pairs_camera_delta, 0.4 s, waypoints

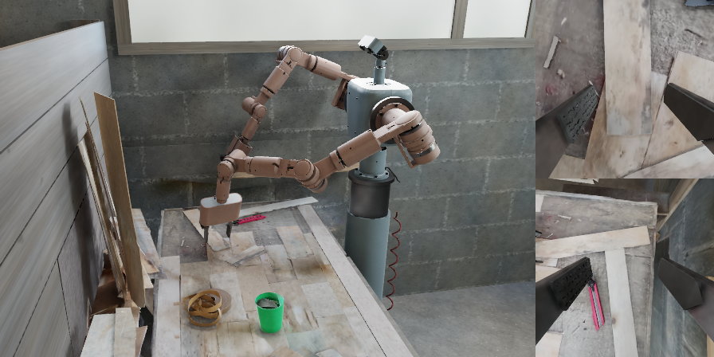R -190 2 2045, -49 86 16, -28 -33 90, 82. L -191 216 1832, -15 76 63, 90 -15 41, 82. Camera 870, 0 -94 -34

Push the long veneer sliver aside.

R: position x=+0 y=+0 z=+0 rotation rx=+0.0 ry=+0.1 rz=+0.1 | L: position x=-1 y=-1 z=-1 rotation rx=+0.0 ry=-0.1 rz=+0.2 grip=-5
